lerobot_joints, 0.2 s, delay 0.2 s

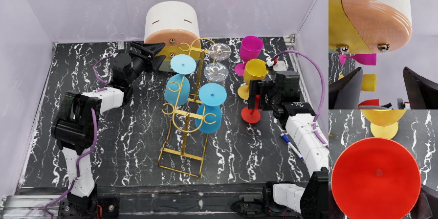R joints -1 68 47 -20 -3 1, 336 -301 143, 76 3 -65, 2 -100 -2, 79. L joints -19 114 67 45 13 -90, 515 50 209, 85 -53 -3, 3 0 100, 61. Camera -173 23 951, 51 2 -86, -1 -100 -3
{"right_j1.pos": -0.6, "right_j2.pos": 68.3, "right_j3.pos": 47.4, "right_j4.pos": -19.8, "right_j5.pos": -2.7, "right_j6.pos": 0.9, "right_grip.pos": 87, "left_j1.pos": -19.4, "left_j2.pos": 113.8, "left_j3.pos": 66.9, "left_j4.pos": 45.5, "left_j5.pos": 12.9, "left_j6.pos": -90.2, "left_grip.pos": 67}

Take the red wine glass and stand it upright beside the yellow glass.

{"right_j1.pos": -0.1, "right_j2.pos": 69.3, "right_j3.pos": 45.1, "right_j4.pos": -17.0, "right_j5.pos": -0.2, "right_j6.pos": 1.0, "right_grip.pos": 42, "left_j1.pos": -19.5, "left_j2.pos": 113.7, "left_j3.pos": 67.2, "left_j4.pos": 45.3, "left_j5.pos": 13.0, "left_j6.pos": -90.0, "left_grip.pos": 68}
